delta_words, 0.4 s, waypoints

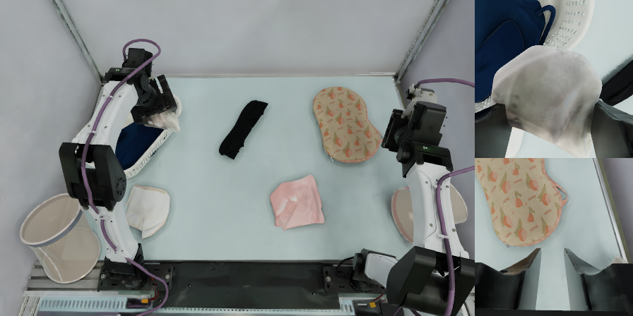R 401 746 499, 21 60 77, 97 0 -26, 28. L -254 790 621, -1 89 46, 92 -16 34, 76. Camera 963, -2 86 51, 100 2 0

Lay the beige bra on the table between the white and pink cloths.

R right 0 tipaway 0 close 1 L right 82 up 7 near 98 tipnear 3 cw 32 close 39
